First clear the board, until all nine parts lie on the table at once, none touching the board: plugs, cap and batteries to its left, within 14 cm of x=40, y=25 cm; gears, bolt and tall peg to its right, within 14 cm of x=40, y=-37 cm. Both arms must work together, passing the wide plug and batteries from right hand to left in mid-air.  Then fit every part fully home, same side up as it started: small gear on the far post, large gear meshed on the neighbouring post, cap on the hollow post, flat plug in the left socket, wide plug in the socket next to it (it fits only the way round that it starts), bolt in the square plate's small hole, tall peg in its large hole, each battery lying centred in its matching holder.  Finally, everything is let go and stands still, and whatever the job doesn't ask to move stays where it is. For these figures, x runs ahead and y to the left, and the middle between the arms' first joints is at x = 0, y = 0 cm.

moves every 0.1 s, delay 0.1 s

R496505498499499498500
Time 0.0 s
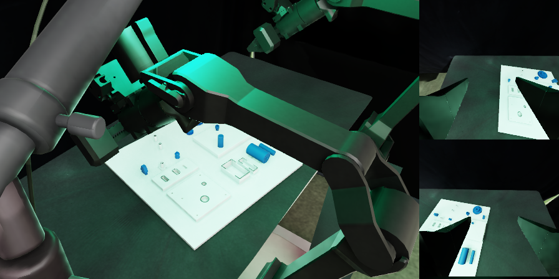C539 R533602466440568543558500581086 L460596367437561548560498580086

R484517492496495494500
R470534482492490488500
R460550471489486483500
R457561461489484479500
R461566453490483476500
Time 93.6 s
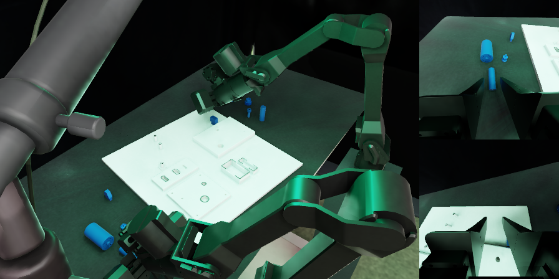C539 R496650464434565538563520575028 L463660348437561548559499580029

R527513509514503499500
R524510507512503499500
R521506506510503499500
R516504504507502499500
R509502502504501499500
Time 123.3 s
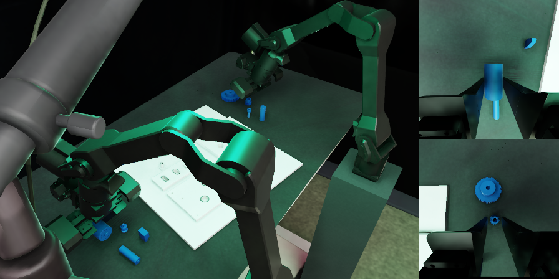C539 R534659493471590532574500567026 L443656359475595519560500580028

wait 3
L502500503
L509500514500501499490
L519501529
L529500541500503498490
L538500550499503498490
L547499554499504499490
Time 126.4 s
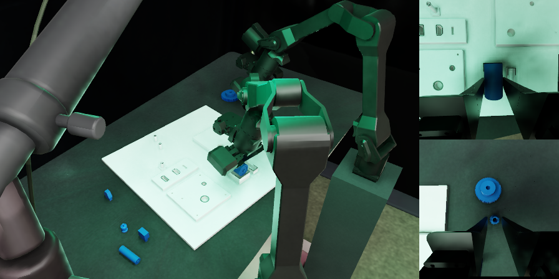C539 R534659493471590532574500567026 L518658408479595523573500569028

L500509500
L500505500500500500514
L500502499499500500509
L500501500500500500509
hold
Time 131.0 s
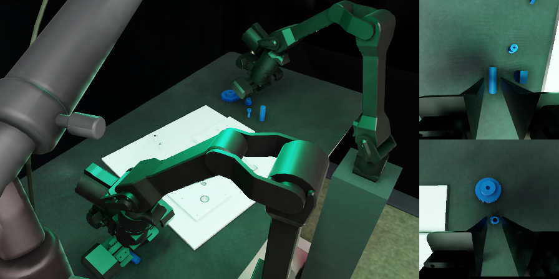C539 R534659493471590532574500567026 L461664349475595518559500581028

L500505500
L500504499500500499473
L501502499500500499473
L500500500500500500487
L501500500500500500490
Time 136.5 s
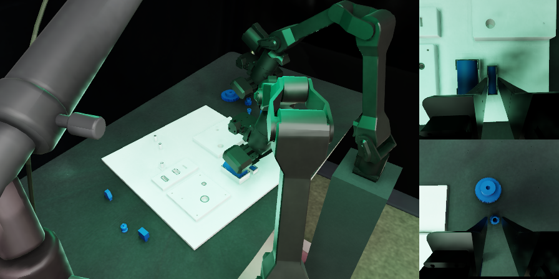C539 R534659493471590532574500567026 L527662415478595523573500569018

hold
L500497500
L500495499
L500490499500500500506
L500486500501500500506
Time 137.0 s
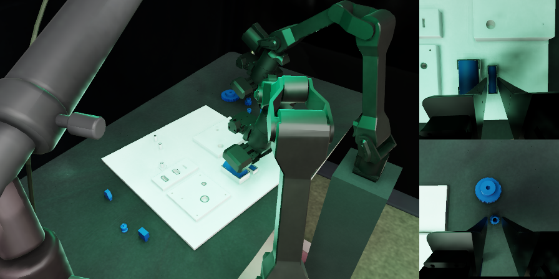C539 R534659493471590532574500567026 L527661414478595523573500569019

L500484501501500500505
L500484500
L500487500
L500492500
L500498500
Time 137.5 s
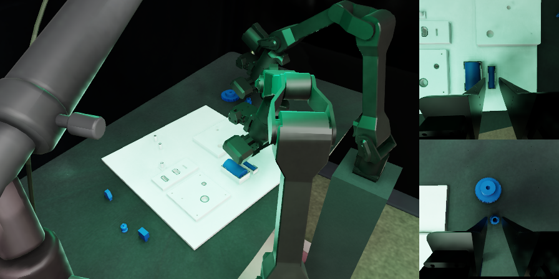C539 R534659493471590532574500567026 L527654414478595524573500569023

hold
hold
L496499499
L484501495498499500500
L468501490497498500500
L454502484497499499500
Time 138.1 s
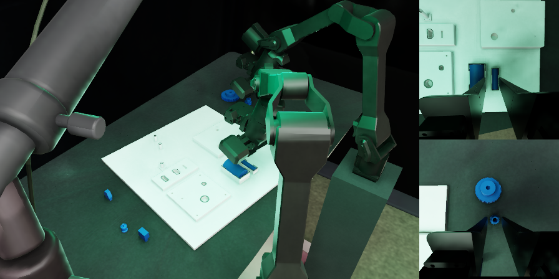C539 R534659493471590532574500567026 L523654413478595522572501570023

L444503475496499499500
L438503467496498499500
L436503459496498498500
L438504453497498498500
L442505448497498498500
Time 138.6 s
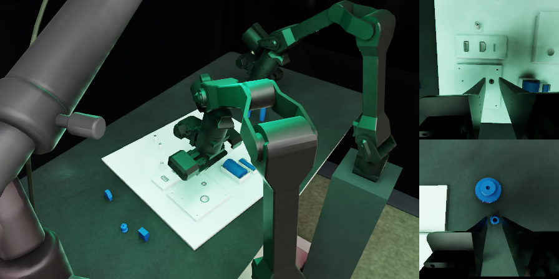C539 R534659493471590532574500567026 L494655398480597515569503572023

L449505445498498498500
L457504444499498497500
L465504446
L473503452500499499500
L481503459500499499500
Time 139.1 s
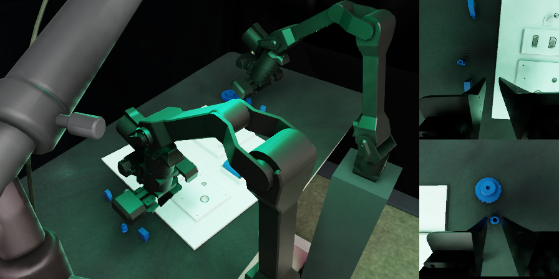C539 R534659493471590532574500567026 L471657371483598513567502575023

L488502470
L494502482
L498500494
hold
hold
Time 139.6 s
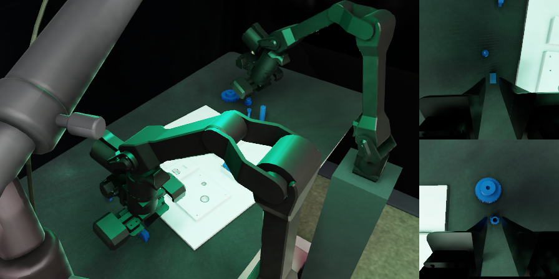C539 R534659493471590532574500567026 L467658360484598513566501575023

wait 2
L500504501
L500508501
L500510500
L500510500
L500507501
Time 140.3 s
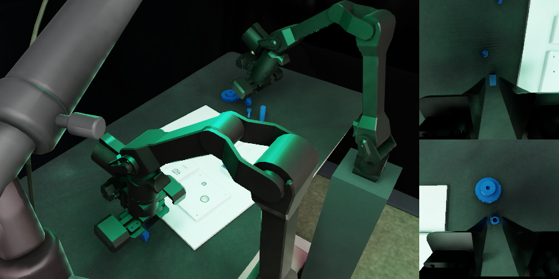C539 R534659493471590532574500567026 L467660360484598513566501575023

L500505500
L500504500
L500503500501500500477
L500502500501500500477
L500501499500500500490
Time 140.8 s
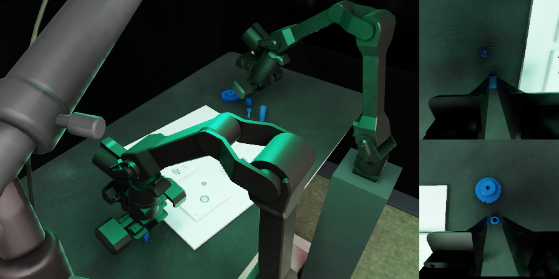C539 R534659493471590532574500567026 L467662361484598514566500575010

L501501500499500499492
L501501500500500499492
L500501500500500500492
L500494499
L501489499
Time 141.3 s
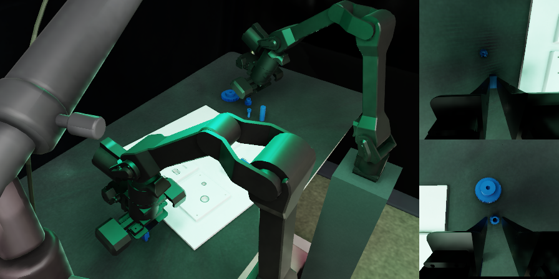C539 R534659493471590532574500567026 L467662361484598514566500575009

L500485500
L500485501
L499491500
L499497500
hold
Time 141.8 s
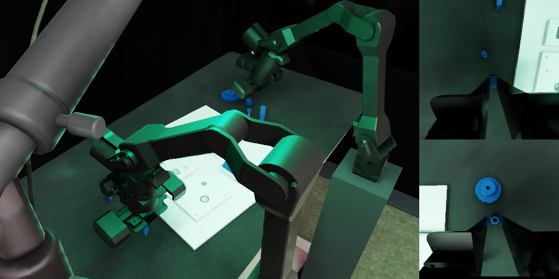C539 R534659493471590532574500567026 L467657361485598514566500575009

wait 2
L500499507
L499497524500501500492
L501495546500503500492
L507494565500503500492
L516496576500503499492
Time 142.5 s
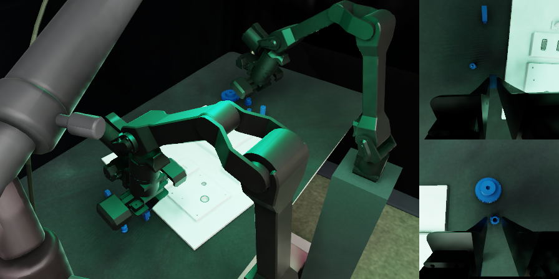C539 R534659493471590532574500567026 L467656373485598514568500573009

L524498579501503499492
L530501572501503500492
L530502558500503501492
L521501536
L509500514
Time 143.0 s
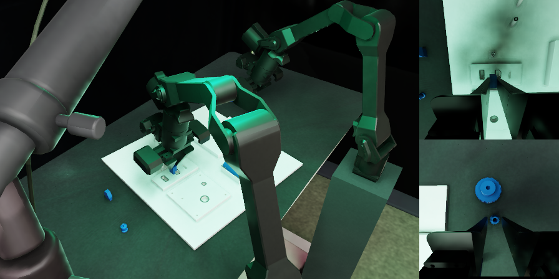C539 R534659493471590532574500567026 L480656407485598515572500569009

L501500502
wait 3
L500502500
L499504500
L499505500
L499503499
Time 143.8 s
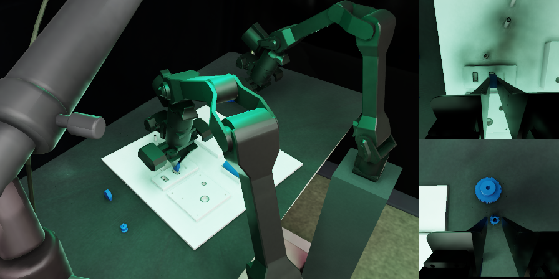C539 R534659493471590532574500567026 L481657409485598515572500569009

L500503500
L500504500
L500503500
L500503500
L500504500
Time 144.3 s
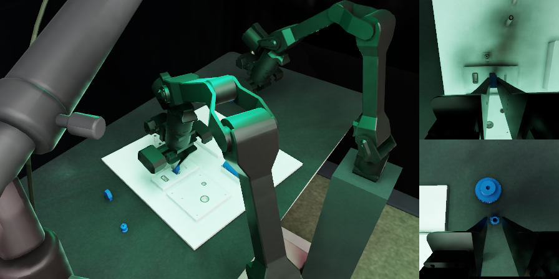C539 R534659493471590532574500567026 L480658408485598515572500569009

L500505500
L500507500
L500506500
L500504500
hold
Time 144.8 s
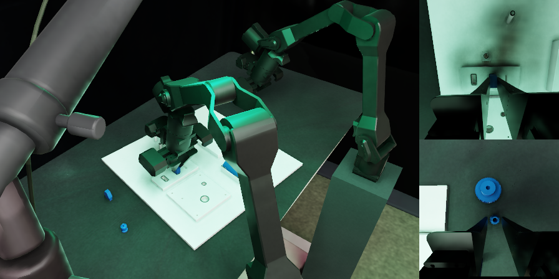C539 R534659493471590532574500567026 L481661409485598515572500569009

hold
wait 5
L500500500501500500514
L500500500501500500514
L500501499500500500513
hold
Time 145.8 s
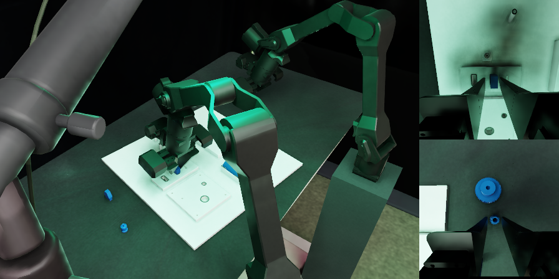C539 R534659493471590532574500567026 L480662408485598515572500569024

L500498501
hold
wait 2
L501494500
L501489500
L500484501
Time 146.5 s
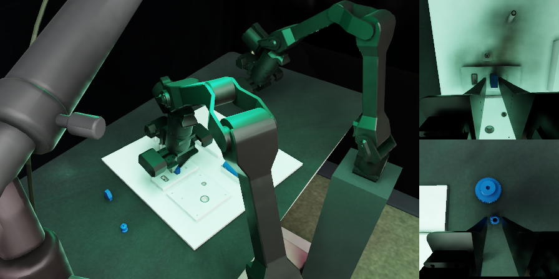C539 R534659493471590532574500567026 L480660408485598515572500569022

L499487500
L500494500
hold
hold
hold
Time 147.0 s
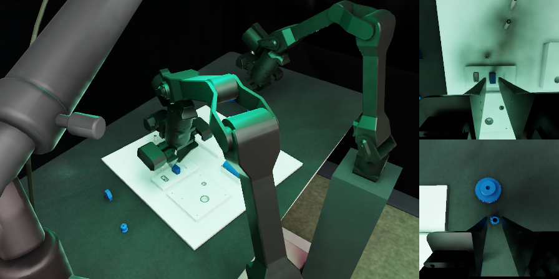C539 R534659493471590532574500567026 L480656408485598515572500569022

hold
L491500497
L467501490500498500500
L439501479500496500500
L422502466499495500500
L420502458499496500500
L432503458500497500500
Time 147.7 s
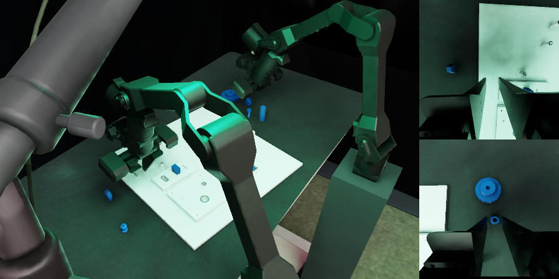C539 R534659493471590532574500567026 L456657399484598514569500573022

L457502471
L483500488
L498500499
hold
hold
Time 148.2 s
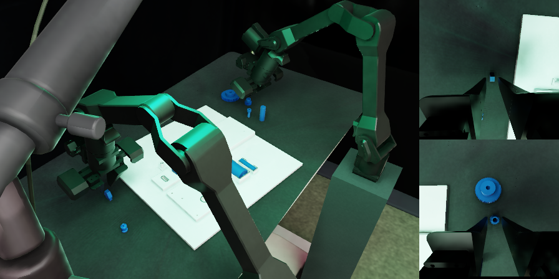C539 R534659493471590532574500567026 L441658389485598514568500574022

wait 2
L500504500500499500500
L500508500500498500500
L500509500
L500509500499498500500
L500507500
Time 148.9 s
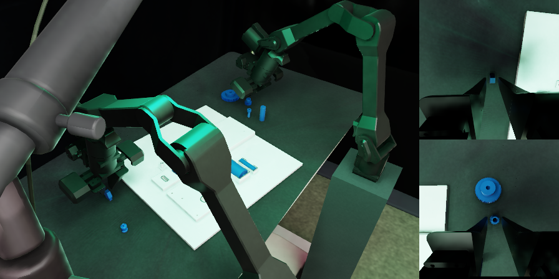C539 R534659493471590532574500567026 L441660389485598514566500575022

L500506500
L500505500
L500503499500500500478
L500501499500500500478
L500500500500500500492
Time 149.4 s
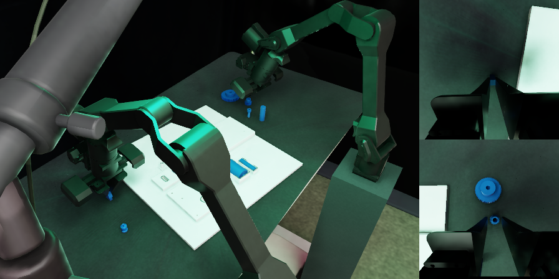C539 R534659493471590532574500567026 L441663390484598513565500576008

L500500500500500500494
L501500500500500500494
L500500500500500500494
L500495499
L501488500
L500484500
L499485500
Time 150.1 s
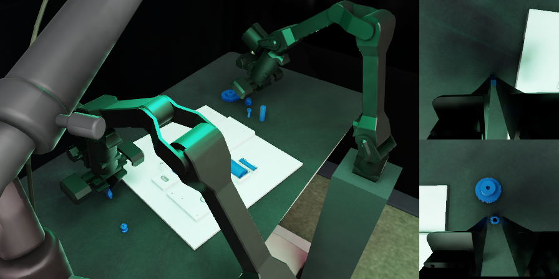C539 R534659493471590532574500567026 L441660389485598513565500576007

L500492500
L500497500
hold
hold
L509499506
L533498519500503500494
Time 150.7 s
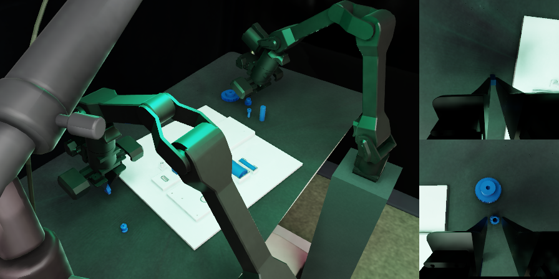C539 R534659493471590532574500567026 L442657390484598513565500576007

L561498531501506500494
L576499533501507500494
L572500525501506501494
L549501514500504500494
L520500504
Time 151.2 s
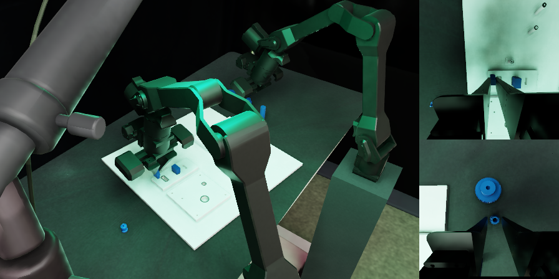C539 R534659493471590532574500567026 L471657402485598515572500569007

L503499500
hold
hold
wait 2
L500503500
L500504500
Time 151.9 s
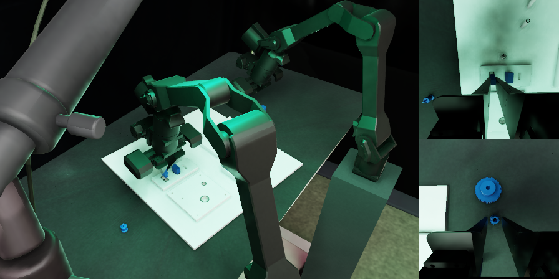C539 R534659493471590532574500567026 L474656402486598515572500569007

L500505500
L500505500
L500504500
L500505500
L500503500
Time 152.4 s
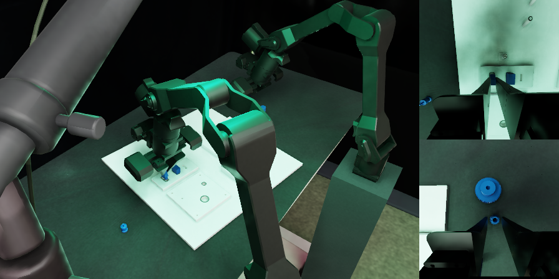C539 R534659493471590532574500567026 L474659402485598516572500569007

L500503500
L500504500
L500506500
L500506500
L500505500
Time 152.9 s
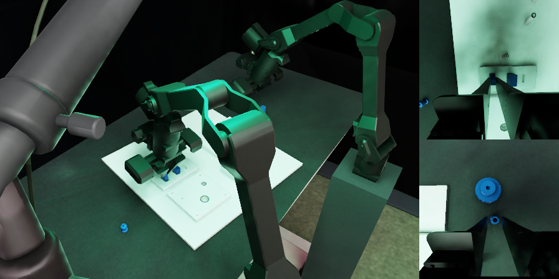C539 R534659493471590532574500567026 L474660402485598516572500569007

L500503500
hold
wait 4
L500501500499500500514
L500501500500500500513
L500500500500500500512
